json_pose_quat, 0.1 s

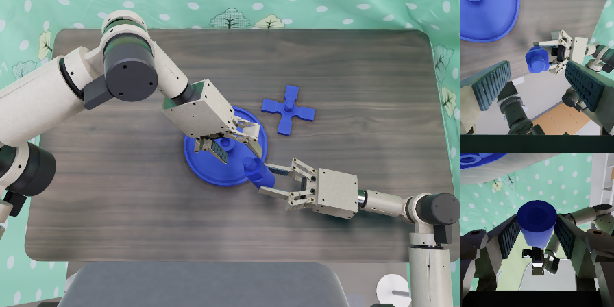R 310 -87 137, 18 98 11, -96 15 26, 42. L 338 -34 212, -28 -50 -82, 1 -85 52, 64. Camera 138 -14 901, 28 0 -96, 1 -100 0
{"right": {"position": [0.310, -0.087, 0.137], "rotation": [0.506, -0.356, 0.564, 0.548], "gripper": 0.042}, "left": {"position": [0.338, -0.034, 0.212], "rotation": [0.269, 0.953, -0.035, -0.138], "gripper": 0.064}}

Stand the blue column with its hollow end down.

{"right": {"rotation": [0.505, -0.356, 0.564, 0.547], "gripper": 0.000}, "left": {"position": [0.328, -0.051, 0.184], "rotation": [0.261, 0.955, -0.033, -0.139], "gripper": 0.063}}
